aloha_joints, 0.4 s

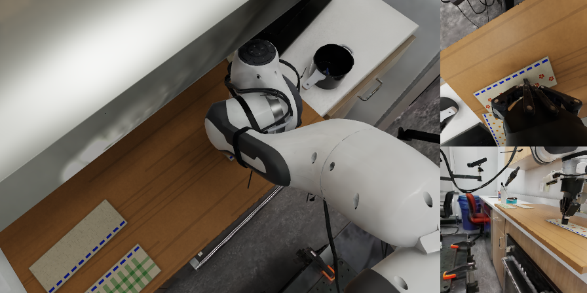R joints -4 16 -14 -117 6 133 7, 568 -168 61, 1 1 -100, 46 89 1, 0. Camera 325 141 907, 28 -26 -93, -68 -73 0
[-0.064, 0.283, -0.237, -2.039, 0.104, 2.317, 0.117, 0.00]

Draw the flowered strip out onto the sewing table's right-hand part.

[-0.099, 0.399, -0.237, -1.916, 0.116, 2.292, 0.061, 0.00]
